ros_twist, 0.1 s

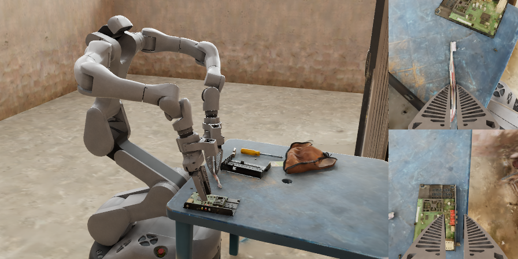R 538 -374 73, 30 1 -95, 4 -100 0, 41. L 481 -79 23, 15 -27 -95, -88 -48 0, 11. Camera 956 -1671 824, -32 88 -34, 94 34 0

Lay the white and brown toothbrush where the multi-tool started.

right_twist: {linear: {x: 0.000, y: 0.000, z: 0.000}, angular: {x: 0.00, y: 0.00, z: 0.00}}
right_gripper: {position: 0.042}
left_twist: {linear: {x: 0.000, y: 0.000, z: 0.000}, angular: {x: 0.00, y: 0.01, z: -0.07}}
left_gripper: {position: 0.027}
